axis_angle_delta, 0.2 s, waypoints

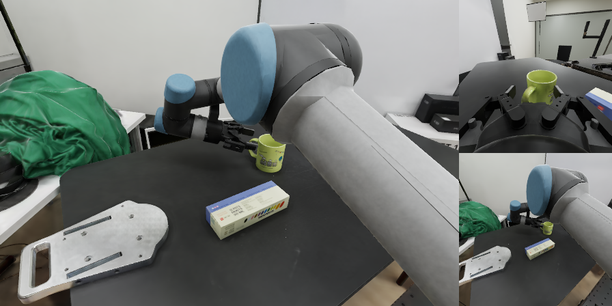R 677 -63 86, -49 -85 -22, -87 50 0, 85. Camera 144 380 475, 70 -47 -54, -53 -85 4

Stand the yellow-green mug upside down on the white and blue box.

position: 0.1 0.1 -1.7; rotation: -0.88 0.47 0.00 4.9; gripper: 8.5
